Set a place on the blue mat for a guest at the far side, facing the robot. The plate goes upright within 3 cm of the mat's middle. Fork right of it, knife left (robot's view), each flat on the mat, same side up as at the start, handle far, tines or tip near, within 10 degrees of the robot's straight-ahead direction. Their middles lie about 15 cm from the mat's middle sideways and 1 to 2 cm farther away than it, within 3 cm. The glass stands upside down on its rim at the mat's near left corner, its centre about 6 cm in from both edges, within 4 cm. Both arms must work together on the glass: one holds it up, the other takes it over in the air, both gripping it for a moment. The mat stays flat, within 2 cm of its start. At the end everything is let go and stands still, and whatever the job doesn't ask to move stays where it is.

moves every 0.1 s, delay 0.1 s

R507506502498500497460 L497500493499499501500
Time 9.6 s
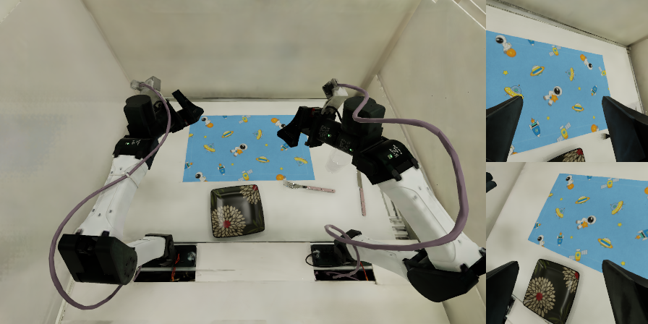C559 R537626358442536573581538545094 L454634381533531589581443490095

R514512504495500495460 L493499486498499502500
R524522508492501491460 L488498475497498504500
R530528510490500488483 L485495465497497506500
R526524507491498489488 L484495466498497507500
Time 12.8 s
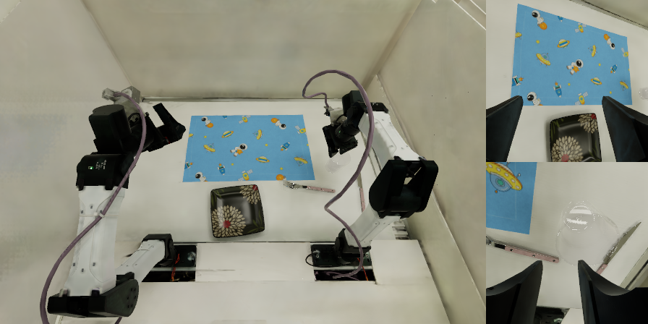C559 R591680375498596526595494531040 L444626356520545587589455503095

R504507499
R504505499
R504504499
R504503498
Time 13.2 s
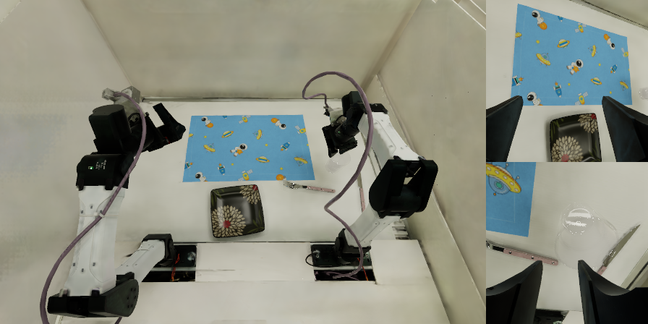C559 R591681375498596527595494531040 L444626356520545587589455503095

R504503498
R504503498
R502503498
R501503498
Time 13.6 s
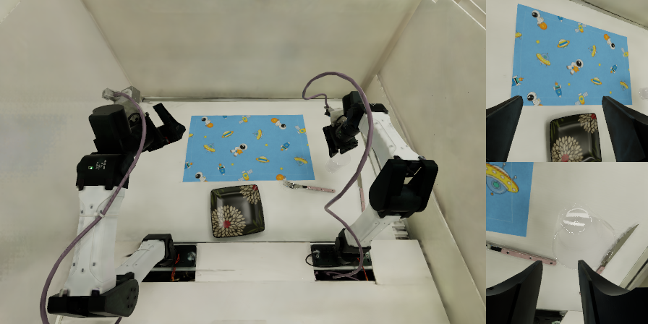C559 R592681375498596527595493531040 L444626356520545587589455503095

R500502498
hold
hold
hold
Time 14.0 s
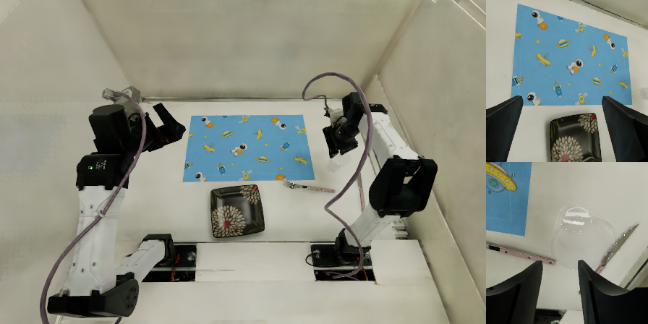C559 R592682375498597526595493532040 L444626356520545587589455503095

R497508498
R495516497
R494524497
R494524500
R494519506504501500500
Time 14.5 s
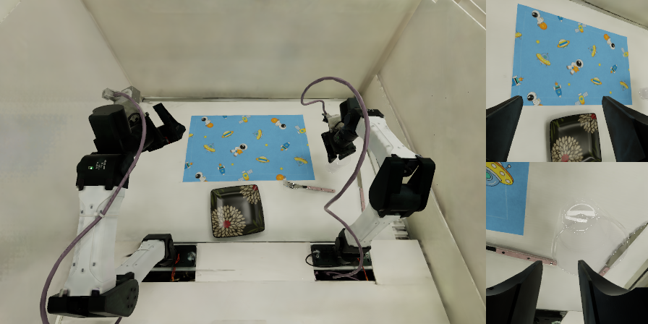C559 R593688372499598522595494532040 L444626356520545587589455503095

R494515508505501500500
R495509510505501500500
R495506509504501500500
R496502507503501500460
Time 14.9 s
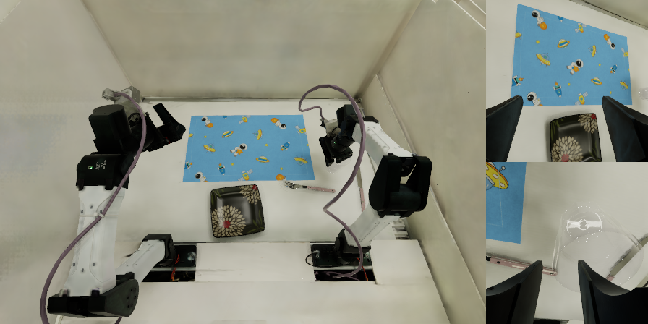C559 R592693372499597523595493532040 L444626356520545587589455503095

R495501506502501501460
R495501503502501501473
R495501502501501501494
R495499502502500501494
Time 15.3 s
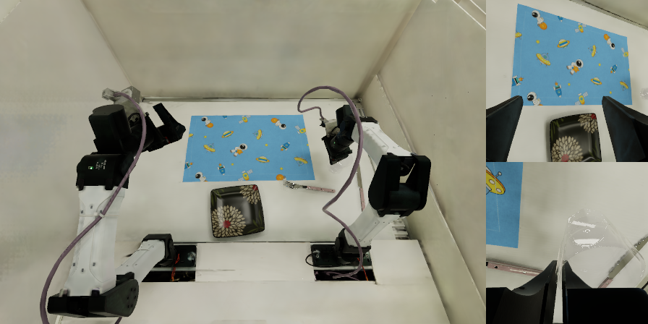C559 R593694373500597524595492531006 L444626356520545587589455503095

R495499502501500501494
R495499502
R495499502
R496494502
R496489502
R497477502
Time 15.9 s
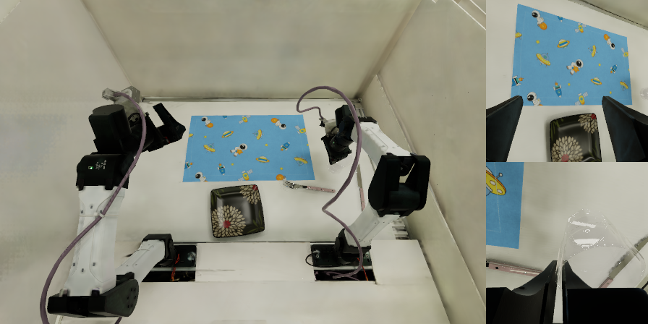C559 R592694373501597525595491531006 L444626357520545587589455503095

R497465502
R499458502
R501457502
R502469497
